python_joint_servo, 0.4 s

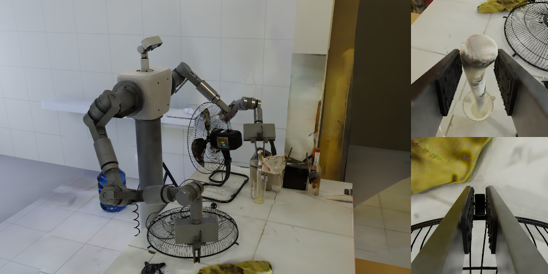R joints 136 -58 -96 -63 28 109 54, 501 -567 48, 0 0 -100, -90 -44 0, 9. L joints -137 -79 146 -89 -59 56 18, 617 31 279, 24 -76 -61, -96 -28 -2, 29. Camera 941 -1678 998, -32 88 -34, 94 34 0
right.servo_j([2.376, -1.015, -1.672, -1.091, 0.483, 1.908, 0.939])
right.gripper.move(0.009)
left.servo_j([-2.384, -1.380, 2.553, -1.559, -1.022, 0.972, 0.320])
left.gripper.move(0.029)

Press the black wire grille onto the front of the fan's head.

right.gripper.move(0.000)
left.servo_j([-2.337, -1.400, 2.524, -1.561, -0.984, 0.987, 0.342])
left.gripper.move(0.018)
